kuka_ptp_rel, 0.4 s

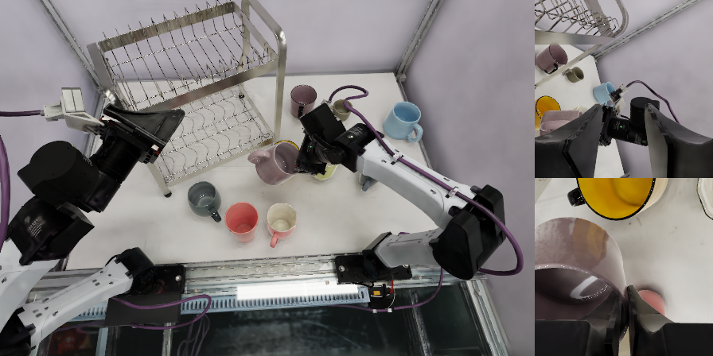R joints 36 75 60 -44 5 54, 249 -111 160, 48 24 -84, -24 -89 -39, 6. L joints -46 37 60 -20 -19 -57, 200 143 437, 90 -44 6, -28 -46 84, 38. Camera -155 -4 857, 47 -3 -88, -6 -100 0

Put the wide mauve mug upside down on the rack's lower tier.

R: PTP_REL {A1 1.21, A2 -5.15, A3 -15.46, A4 25.76, A5 -11.07, A6 13.94}
R: GRIP(0.0)
L: PTP_REL {A1 -25.99, A2 3.39, A3 -8.32, A4 10.72, A5 -24.70, A6 -14.19}
L: GRIP(37.2)
